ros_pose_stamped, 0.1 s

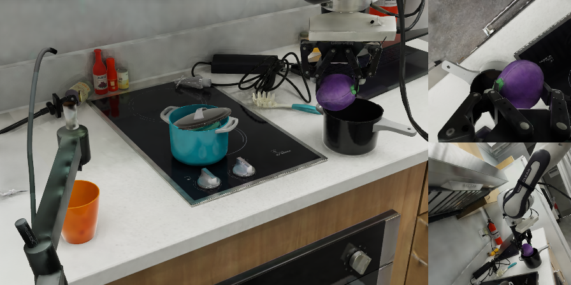R 682 -40 136, 9 -6 -99, 33 94 -2, 63. Camera -276 404 599, 85 -19 -48, -22 -98 0
pose: {position: {x: 0.6822, y: -0.0398, z: 0.1358}, orientation: {x: 0.169, y: 0.984, z: -0.020, w: 0.049}}
gripper: {position: 0.0628}

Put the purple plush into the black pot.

pose: {position: {x: 0.7148, y: -0.0824, z: 0.1339}, orientation: {x: 0.157, y: 0.988, z: 0.001, w: 0.008}}
gripper: {position: 0.0222}
